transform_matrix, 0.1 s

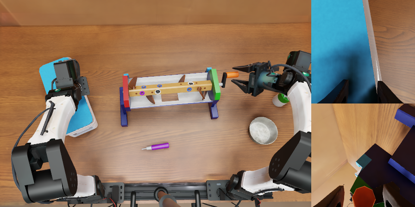R 384 -255 204, 50 67 -55, -71 -5 -70, 45. L 394 338 117, 52 24 -82, 25 -96 -12, 31. Camera 29 40 917, 33 -1 -94, -2 -100 1
right matrix: 0.497 -0.709 0.501 0.384 -0.743 -0.049 0.668 -0.255 -0.449 -0.704 -0.550 0.204; gripper: 0.045
left matrix: 0.817 0.248 0.521 0.394 0.142 -0.961 0.236 0.338 0.559 -0.119 -0.821 0.117; gripper: 0.031

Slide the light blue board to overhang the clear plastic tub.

right matrix: 0.497 -0.709 0.501 0.384 -0.742 -0.049 0.668 -0.255 -0.449 -0.704 -0.550 0.204
left matrix: 0.818 0.240 0.522 0.388 0.133 -0.963 0.234 0.350 0.559 -0.122 -0.820 0.115; gripper: 0.030
